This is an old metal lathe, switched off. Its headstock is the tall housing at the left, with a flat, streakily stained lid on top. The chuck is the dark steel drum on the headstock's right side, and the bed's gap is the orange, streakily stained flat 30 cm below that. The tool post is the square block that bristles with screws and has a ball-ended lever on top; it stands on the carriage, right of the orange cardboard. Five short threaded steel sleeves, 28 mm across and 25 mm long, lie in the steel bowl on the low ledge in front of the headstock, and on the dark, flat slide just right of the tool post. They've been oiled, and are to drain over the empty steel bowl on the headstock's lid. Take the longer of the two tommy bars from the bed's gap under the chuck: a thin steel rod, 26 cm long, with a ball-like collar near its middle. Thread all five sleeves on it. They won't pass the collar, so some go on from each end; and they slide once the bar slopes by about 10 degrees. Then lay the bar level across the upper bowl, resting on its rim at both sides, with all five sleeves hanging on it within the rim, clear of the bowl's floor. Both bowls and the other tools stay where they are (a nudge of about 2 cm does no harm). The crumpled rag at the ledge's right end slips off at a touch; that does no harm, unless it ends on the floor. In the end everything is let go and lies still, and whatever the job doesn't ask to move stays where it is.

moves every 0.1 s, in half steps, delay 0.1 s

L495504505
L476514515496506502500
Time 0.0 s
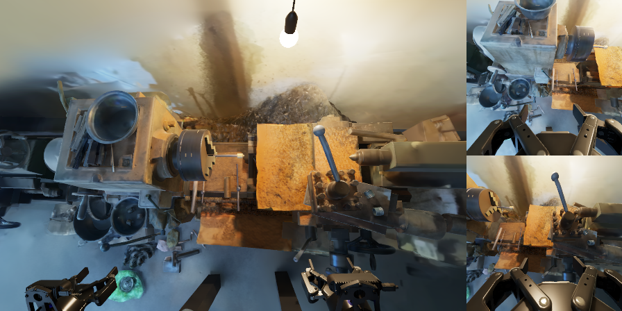C575 R542664220497587548600500507087 L389666208499589546600498505087

L448534533493514507500
L412560554487522512500
L380588572482532514500
L352622590478540517500
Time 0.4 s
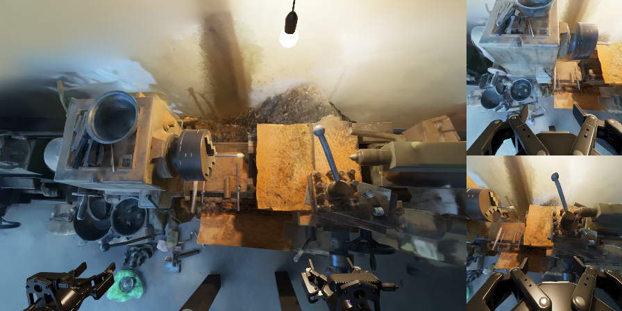C575 R542664220497587548600500507087 L382671213499590543600502499087

L332658601474550519500
L365632580480540515500
L358662583478546517500
L354692584474552517500
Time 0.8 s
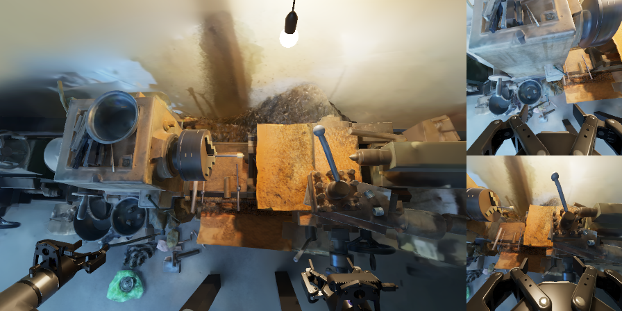C575 R542664220497587548600500507087 L364687223500594534598507481087

L384660568479542513500
L378698568476548513500
L377730564474554514500
L406690551479544511500
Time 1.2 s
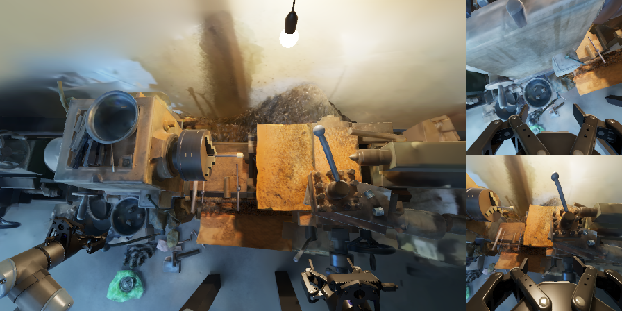C575 R542664220497587548600500507087 L348709232500597525591510461087

L405722547477550509500
L412744538475554509500
L433698527481544507500
L438720518479548507500
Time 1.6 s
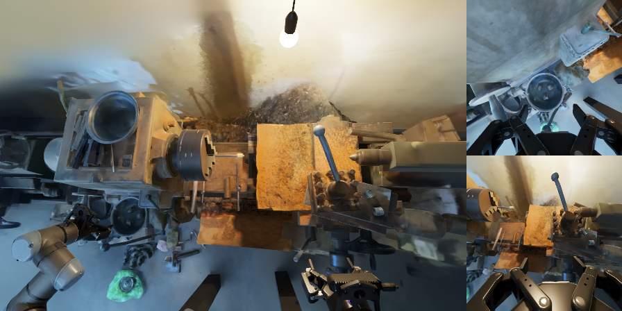C575 R542664220497587548600500507087 L337736238500599515581509442087

L447726509478548505500
L456734502476550503500
L465728494478548503500
L475698491480542503500
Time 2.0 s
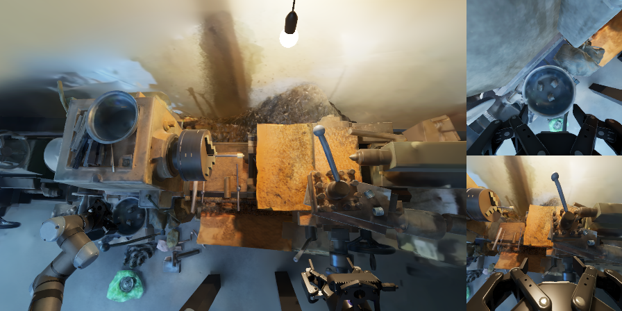C575 R542664220497587548600500507087 L331763239500600506568504426087

L485650490486532502500
L491598493490520501500
L496556497494512501500
L498530498498506500500
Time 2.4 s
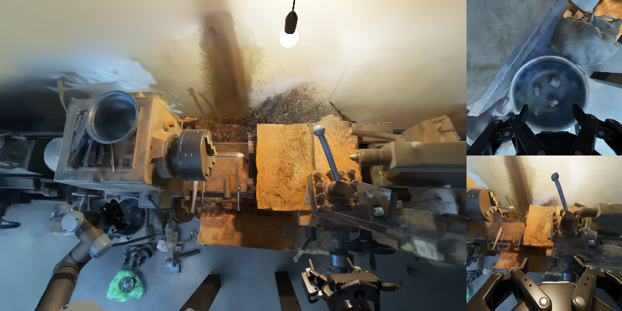C575 R542664220497587548600500507087 L329779237500600500558500418087

L500514500
L500508500
L500504500
hold
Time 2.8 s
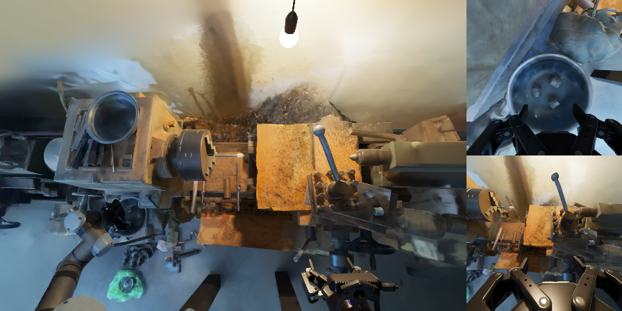C575 R542664220497587548600500507087 L329781238500600500557500418087

hold
R497504506
R485512524
R466528551
R444548584
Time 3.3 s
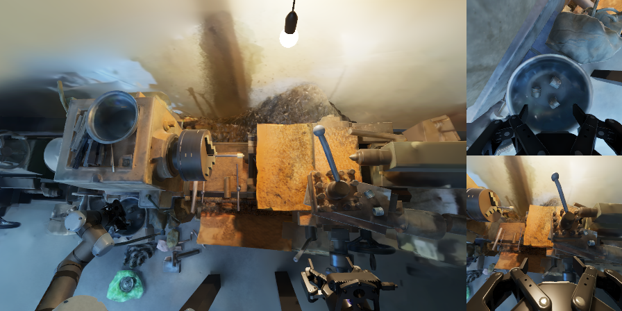C575 R541665221497587549600500507087 L329781238500600500557500418087

R418574615500502498500
R391602641
R365632659499502496500
R387610626
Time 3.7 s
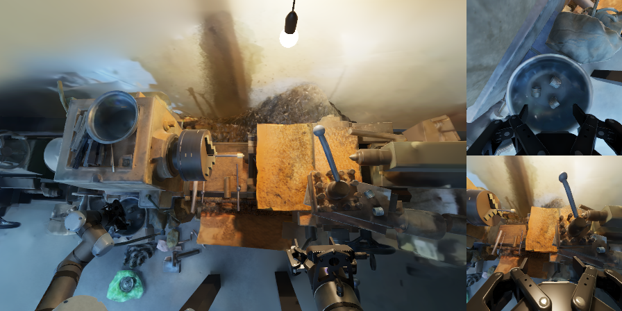C575 R531674235497587548600499506087 L329781237500600500557500418087

R369634628
R353662626499502496500
R380634598
R358668599
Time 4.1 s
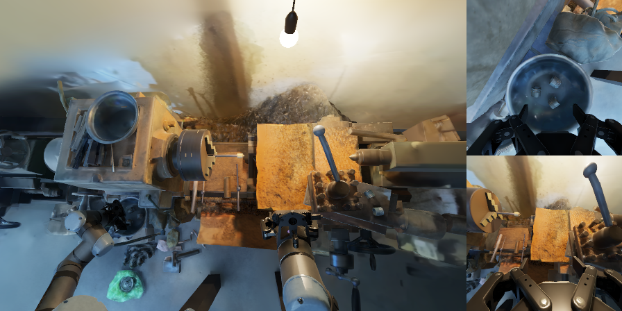C575 R515690251499588548600498506087 L329781237500600500557500418087

R342698591501502496500
R372664569
R355698561503502496500
R346724544505502495500
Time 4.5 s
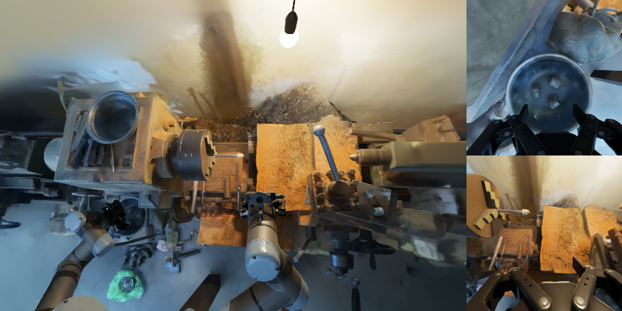C575 R498711261501587549600497505087 L329781237500600500557500418087

R377684530
R371712515
R372730496506500497500
R400686491
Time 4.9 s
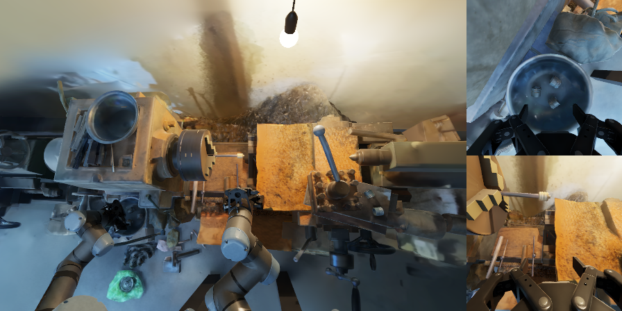C575 R482736265502586550600495504087 L329781237500600500557500418087

R400706475506500497500
R408716458506500497500
R414730443508500497500
R437682450506500499500
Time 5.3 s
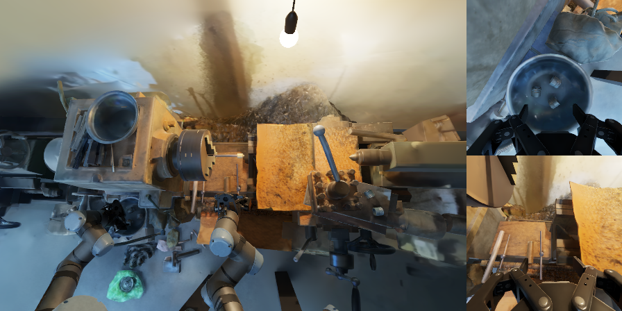C575 R469761262503585552600494504087 L329781237500600500557500418087

R448678440508500499500
R461668434508500499500
R470666427508498499500
R480656426508498499500
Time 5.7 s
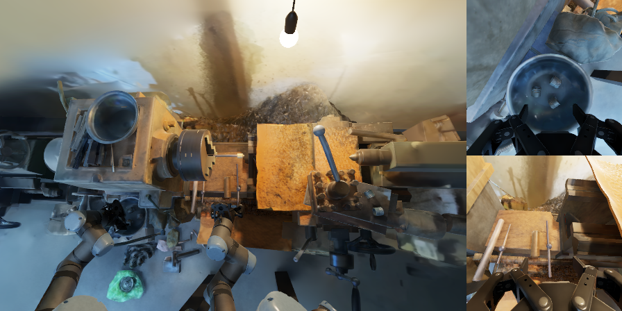C575 R463783255504584555600493504087 L329781237500600500557500418087

R489636431506498499500
R496608442
R500578456504500499500
R502548471
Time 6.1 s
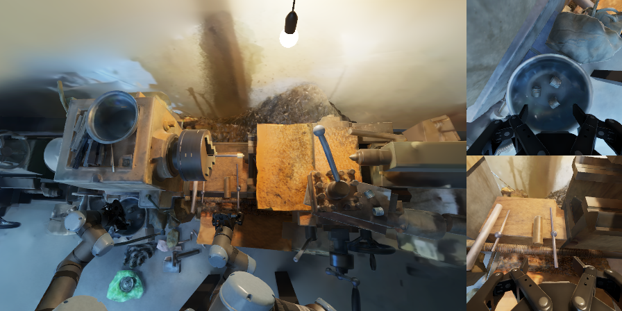C575 R462798247503582557600493505087 L329781237500600500557500418087

R502528484
R501514492
R499506496
R500504498
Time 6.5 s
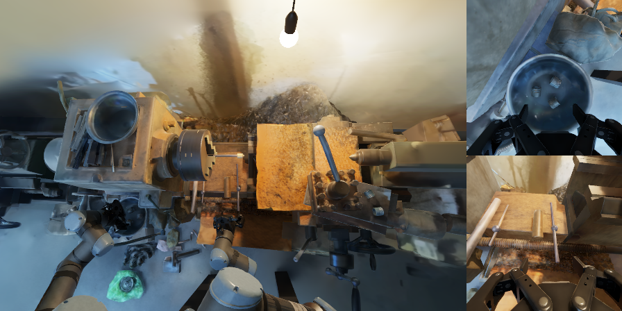C575 R462802245504582558600493504087 L329781237500600500557500418087

hold
hold
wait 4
R503506510500500500488 L499506504500502500491
R507512519500500500488 L497512506502502502491
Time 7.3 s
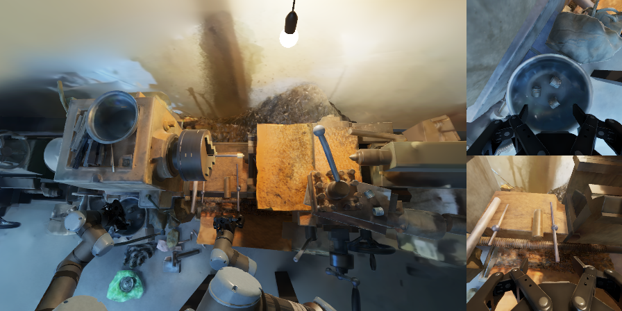C575 R462802245504582558600493504087 L329781237500600500557500418087

R510518529500500500488 L495516511504504501491
R510520531 L497518510504504501490
R510522533500500502487 L498520512504504503489
R511524535500498502488 L497522510504504503491
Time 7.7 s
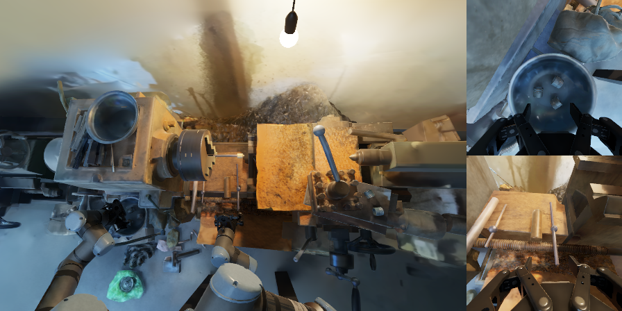C575 R463804248504582558600492504075 L328783239499600502556502417078

R511524537500498502488 L498524512506506503491
R511522535500498500488 L497522510504506503492
R511522535500500500486 L497524510506506503489
R511524537500500500488 L497524510506504503491
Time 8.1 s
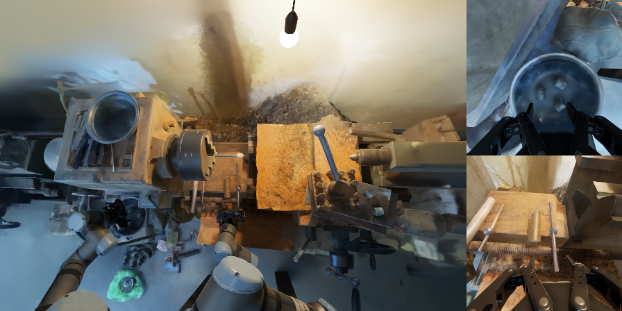C575 R464807252503582558600493505063 L327785240497600504554505416069

R511524539500500500488 L498524512506504503491
R511522535500500500488 L497522510504504501491
R511524535500500500486 L497522510504504501489
R513524535500500500488 L496522513504504501491
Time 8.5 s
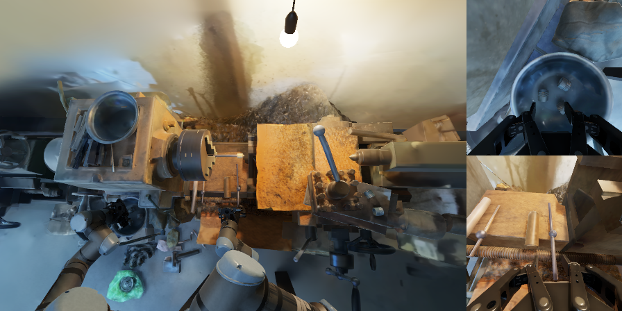C575 R466810256503582558600493505051 L327787242496600507552508415060

R513526537500500500488 L496524513506506503491
R511522535500500500488 L496522513504504503491
R511522535500500500487 L496522513506506503489
R511524537500500500488 L497524510504504503491
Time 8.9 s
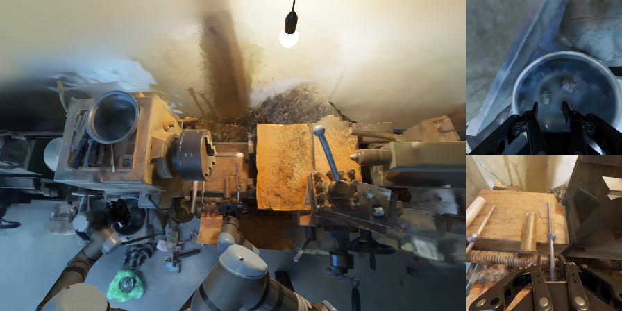C575 R467813260503582558600493505039 L326790243495599509551511414051

R511524539500498500488 L498524512506506503491
R511522535500498502488 L497522510504504503491
R508526533 L497528508
R506530531 L499536508
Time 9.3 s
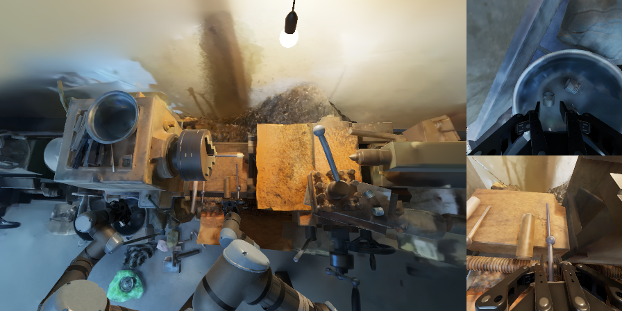C575 R468816264503582558600493506027 L325792245493599512549513414042

R504534530 L499542506
R504538530 L499548506
R501534526 L499544506
R501526520500500500472 L499534504500500500460
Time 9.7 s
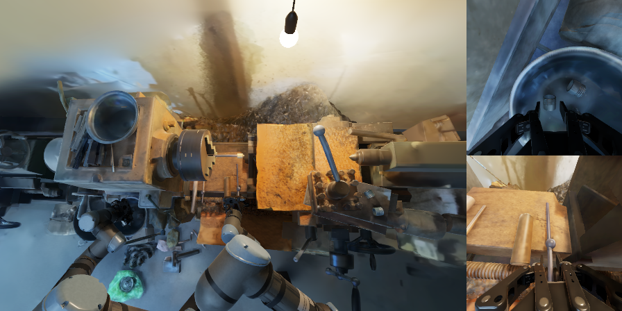C575 R469820268502582558600493506027 L325797246493599512548514414042

R500516514500500500472 L500522502500500500460
R501508508500500500472 L500514502500500500460
R501504506 L502508500
R501502504500500500485 L502504500500500498469
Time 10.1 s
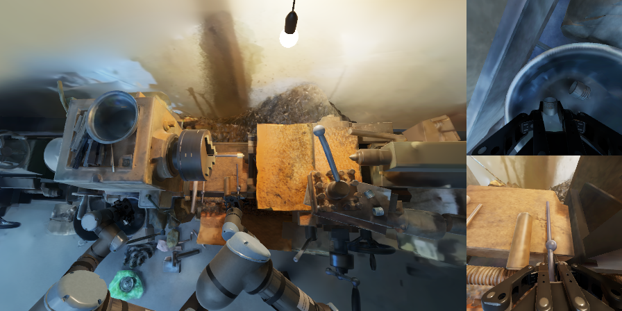C575 R469821269502581558600493506011 L325799246493599512548514414029

R500502502500500500488 L502504500500500498471
R502502500500500500488 L502504500500500498471
R502502500500500500488 L504504498500500498471
L502504498
L502504498
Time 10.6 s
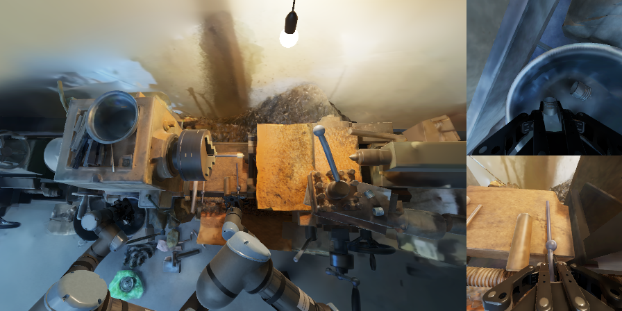C575 R469822270502581558600493506011 L325799246493599512548514414029

L502504498
L502504498
R499488496 L502492498
R499476494 L504480498
R499476494 L504480498
R494468489 L502476498
R492464485 L502476498
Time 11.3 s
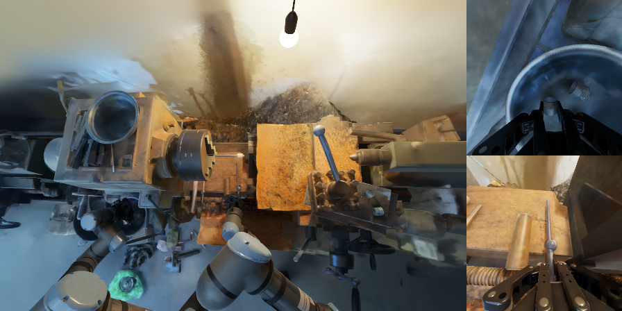C575 R469820269502582558600493506011 L325798246494599512548514414029

R491460479 L501476496
R491458475 L501476496
R488456473 L503476494
R488454471 L501476494
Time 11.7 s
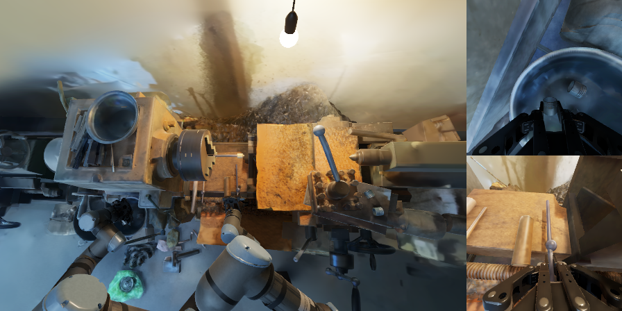C575 R468816266502582558600493506011 L325795246494599512548514414029

R488456473 L503476494
R492460469500496500490 L501482496
R497464464500490500490 L502486498
R501468460500486500490 L500492498
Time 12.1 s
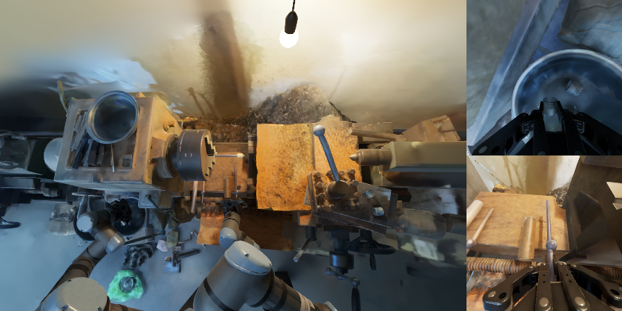C575 R467812263502582558600493507011 L325793245494599512548514414029

R503470457500482500490 L500494498
R503472457500480500490
R502472455500478500490
R501476462500482500490
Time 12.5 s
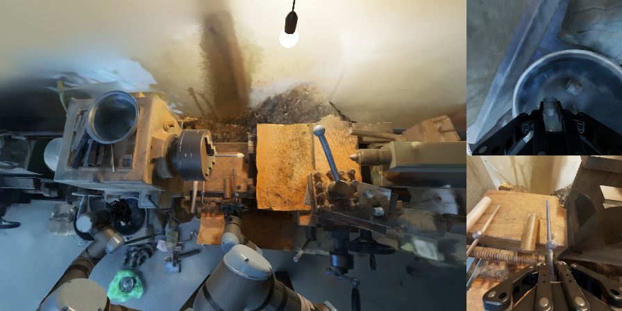C575 R468809258498582557599493514011 L325792245494599512548514414029

R501476462500480502490
R503476461500480502490
R503474459500480502490
R503474457500480500490
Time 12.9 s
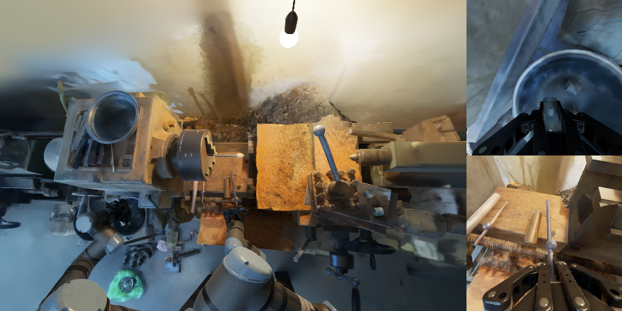C575 R469806253493582557597493522011 L325792245494599512548514414029

R503474457502480500490
R503474457502480500490
R503476461502482500490
R502480469500486502490
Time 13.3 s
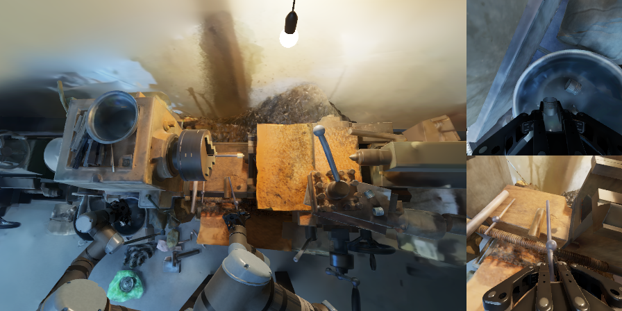C575 R469804248489582556595492530011 L325792245494599512548514414029

R501482474500486502490
R501482476500488502490
R501482476500488502490
R501484476500488500490
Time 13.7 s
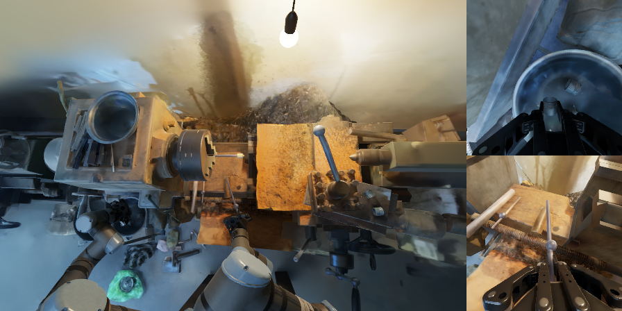C575 R470802245485582556593493535011 L325792245494599512548514414029

R501484476500488500490
R499486478500490500490
R499486480500490500490
R500486482500492502490
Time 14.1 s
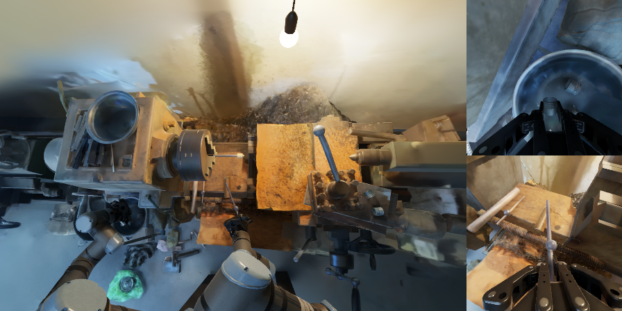C575 R470801242483582555592493539011 L325792245494599512548514414029

R500488484502492502490
R500488486502494502490
R498488488502494500490
R500490488
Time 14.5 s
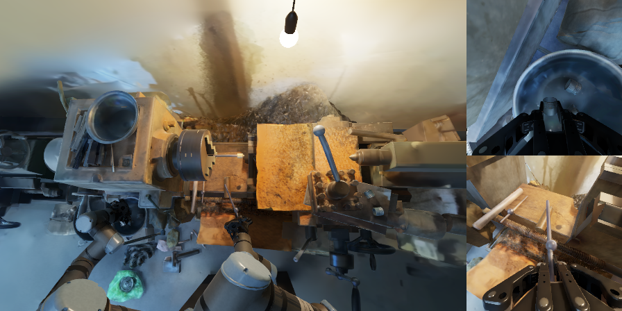C575 R470800241481582555591493542011 L325792245494599512548514414029

R500492488500494500490
R499492490
R499492490
R499492492500496502490
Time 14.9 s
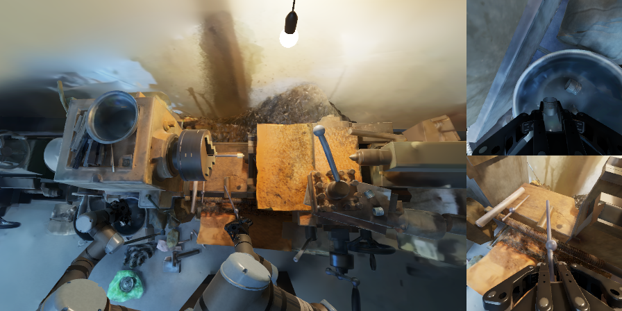C575 R471800239481582554590493543011 L325792245494599512548514414029

R499492492
R499490492500496500490
R499492492
R499490492500496500490
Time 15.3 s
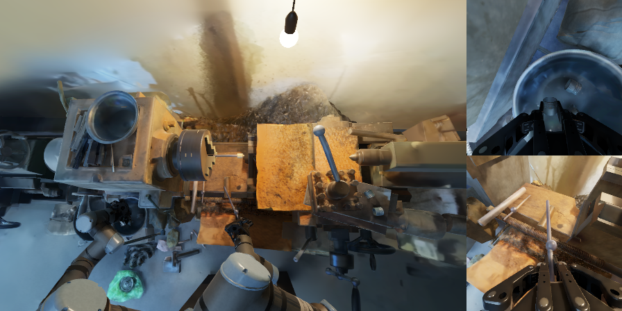C575 R471799238480582554589493545011 L325792245494599512548514414029

R499492492
R499492492500494500490
R497492492
R497492494
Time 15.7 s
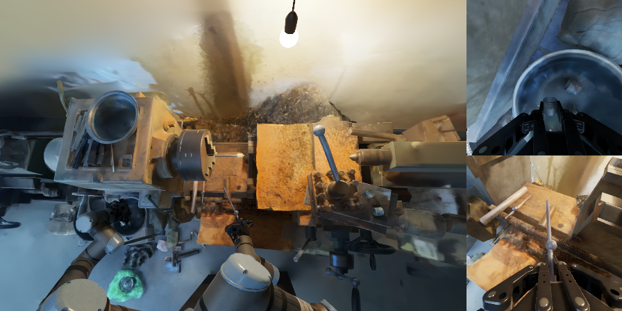C575 R471799238479582553588493546011 L325792245494599512548514414029

R498492496
R498494498
R498494498
R498496498
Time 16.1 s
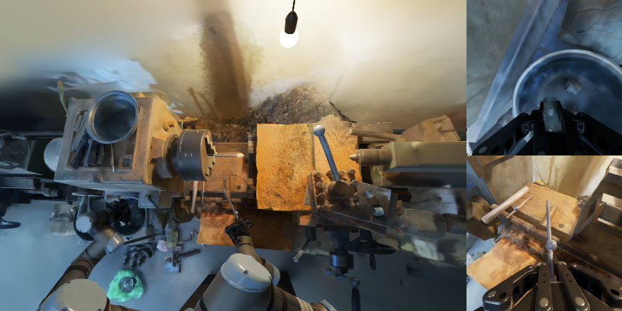C575 R471798237479582553588493547011 L325792245494599512548514414029

R498496498
hold
hold
hold
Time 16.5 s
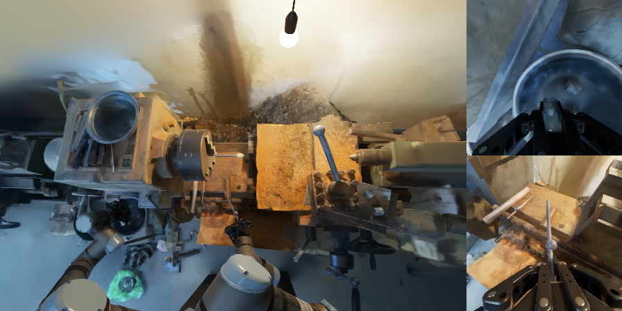C575 R470798237478582553588493547011 L325792245494599512548514414029

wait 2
R500500502
R492496503502494502490
R480490503506488501490
R466482504510478501490
R452474506514468500490
R436466504518458500490
R424456504524450499490
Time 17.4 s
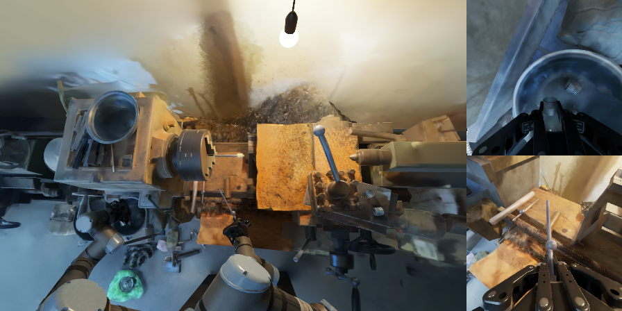C575 R466795238473579554583491555011 L325792245494599512548514414029

R414446503530442500490
R404436502536436499490
R397426499542432499490
R393416496550428498490
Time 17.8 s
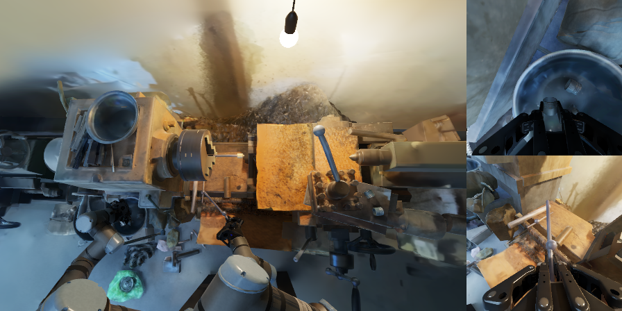C575 R456788238459572556567483572011 L325792245494599512548514414029

R390408492556426497490
R392400488562426496490
R393394484568426495490
R396390479574428496490
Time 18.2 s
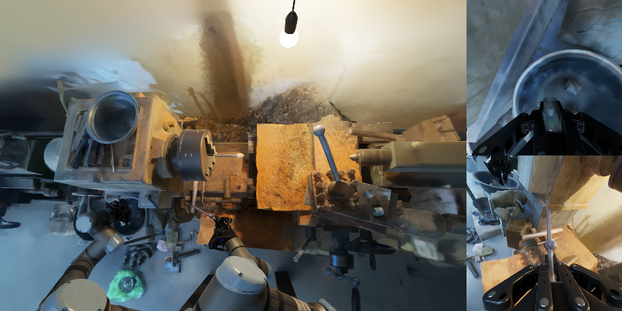C575 R443777237443560556543464583011 L325792245494599512548514414029

R402386472578430496490
R407382468582434497490
R414384463586438497490
R424384459586444497490
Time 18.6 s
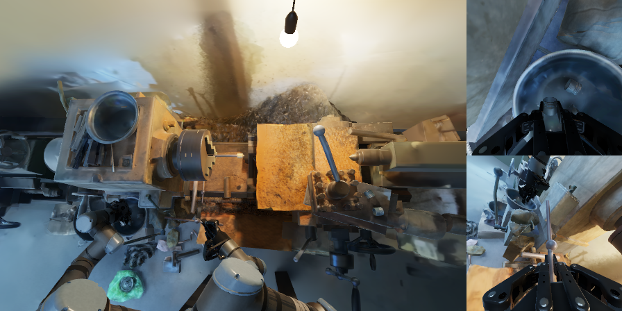C575 R431763234427542554519437575011 L325792245494599512548514414029

R432388458586448497490
R440392455585454499490
R448400456583460499490
R456406455579466500490
